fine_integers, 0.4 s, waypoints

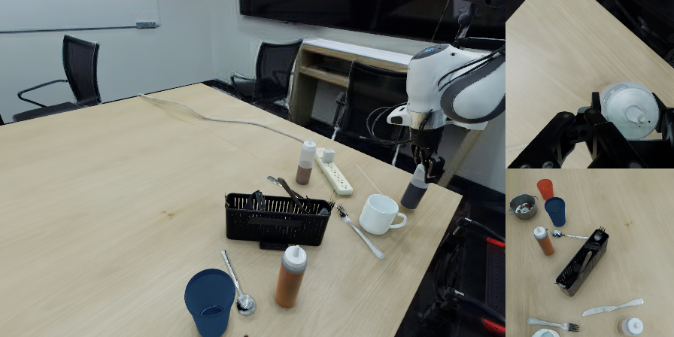R 328 -178 135, -32 -19 -93, -56 83 2, 49. Camera 367 607 546, 48 -66 -58, -78 -62 5
32824,-17767,13497,8198,-26456,1306,4884

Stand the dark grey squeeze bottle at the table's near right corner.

33904,-18861,11899,8195,-26515,1526,929
